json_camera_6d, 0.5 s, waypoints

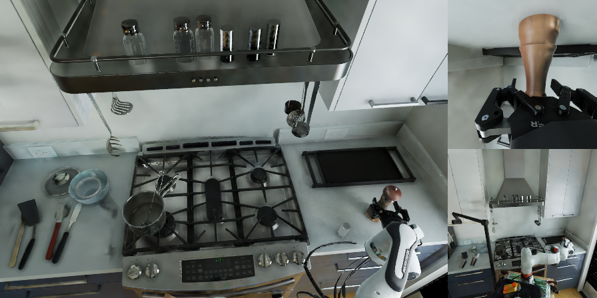R 692 222 1236, 18 -62 76, -98 -14 11, 82. Camera 1196, -1 -65 -76
{"arm": {"position": [0.692, 0.222, 1.236], "rotation": [-0.038, 0.771, 0.636, -0.983, -0.142, 0.113], "gripper": 0.082}}

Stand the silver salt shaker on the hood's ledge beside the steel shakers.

{"arm": {"position": [0.675, 0.266, 1.184], "rotation": [-0.028, 0.780, 0.625, -0.987, -0.122, 0.109], "gripper": 0.082}}
